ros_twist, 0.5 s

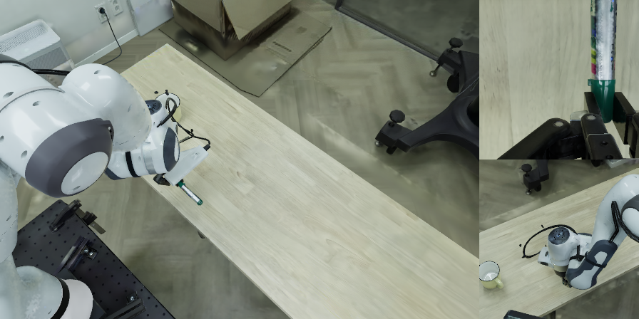R 448 73 67, -1 -9 -100, -100 3 1, 18. Camera 196 -411 1038, 39 34 -86, 65 -76 0

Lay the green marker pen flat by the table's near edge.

twist: {linear: {x: -0.031, y: -0.041, z: -0.047}, angular: {x: -0.13, y: 0.00, z: 0.04}}
gripper: {position: 0.000}
